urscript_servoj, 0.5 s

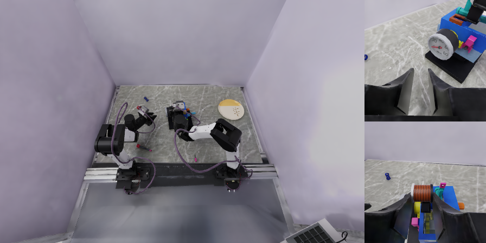R joints 57 111 60 56 49 -2, 381 45 197, 99 14 6, 14 -99 -3, 34. L joints -1 94 22 66 39 3, 373 195 117, 76 -64 -8, -64 -77 0, 27. Camera -196 22 937, 53 -3 -85, -2 -100 2
servoj([0.9902, 1.9450, 1.0451, 0.9809, 0.8562, -0.0330]) # right
rq_move(154) # right
servoj([-0.0193, 1.6416, 0.3867, 1.1562, 0.6788, 0.0586]) # left
rq_move(175) # left

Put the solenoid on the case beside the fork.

servoj([0.9944, 1.9579, 1.0231, 0.9972, 0.8600, -0.0438]) # right
rq_move(255) # right
rq_move(173) # left
